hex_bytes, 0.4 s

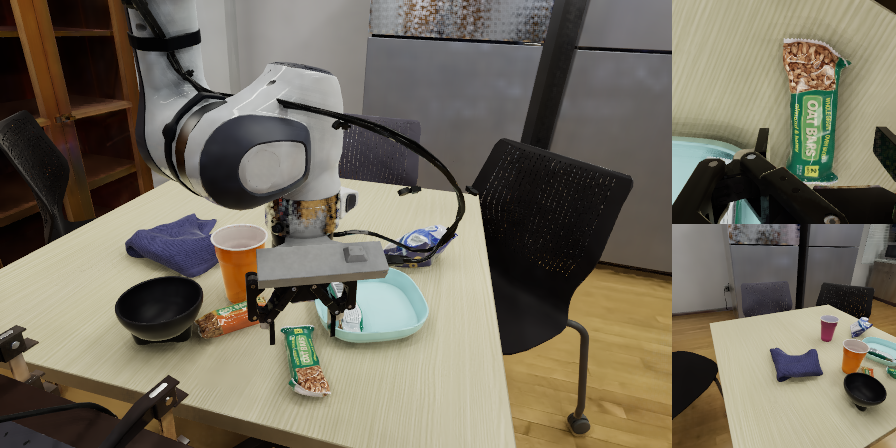R -33 381 441, 0 100 0, -97 0 -24, 78. Camera 435, 2 43 90, 100 -4 0

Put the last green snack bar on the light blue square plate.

7F87F59528008008001F5
